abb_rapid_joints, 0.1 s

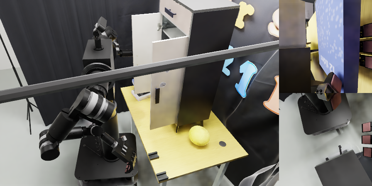R joints 51 -79 -106 -116 141 -42 -125, 157 -385 171, 33 69 -65, 7 -70 -71, 94, tips -32 88 163, 13 187 208, 9 213 185, 11 232 154. L joints 56 39 112 37 -60 -73 99, 483 684 90, 89 -8 -44, 42 53 74, 42, tips -27 -98 154, -20 -149 162, -29 -169 137, -31 -184 108. Torso joints 54. Base. Camera 235 -1325 1475, 5 78 -62, 100 -7 0
T_ROB_R: MoveAbsJ [50.6,-78.9,-106.0,-115.9,141.2,-42.3,-125.0], vmax, fine, tool0;
T_ROB_R: g_MoveTo 93.7;
T_ROB_R: Set_thumb [-32.2,88.5,163.4];
T_ROB_R: Set_index [12.7,186.9,208.5];
T_ROB_R: Set_middle [9.5,213.2,184.9];
T_ROB_R: Set_ring [10.7,232.0,154.4];
T_ROB_L: MoveAbsJ [56.1,39.0,112.3,37.3,-60.0,-72.9,99.5], vmax, fine, tool0;
T_ROB_L: g_MoveTo 42.4;
T_ROB_L: Set_thumb [-27.2,-97.9,154.4];
T_ROB_L: Set_index [-19.7,-148.7,162.3];
T_ROB_L: Set_middle [-29.4,-168.6,137.3];
T_ROB_L: Set_ring [-31.0,-183.8,107.9];
Set_torso [53.7];
Set_base [0.0,0.0,0.0];

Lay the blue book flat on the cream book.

T_ROB_R: Set_thumb [-33.0,88.2,163.3];
T_ROB_R: Set_index [12.6,186.9,208.5];
T_ROB_R: Set_middle [9.9,213.5,185.1];
T_ROB_R: Set_ring [10.8,232.1,154.5];
T_ROB_L: MoveAbsJ [59.2,39.1,108.6,32.3,-68.4,-68.7,108.1], vmax, fine, tool0;
T_ROB_L: g_MoveTo 40.9;
T_ROB_L: Set_thumb [-26.9,-98.1,154.1];
T_ROB_L: Set_index [-19.6,-148.7,162.2];
T_ROB_L: Set_middle [-29.9,-168.2,137.1];
T_ROB_L: Set_ring [-31.3,-183.2,107.5];
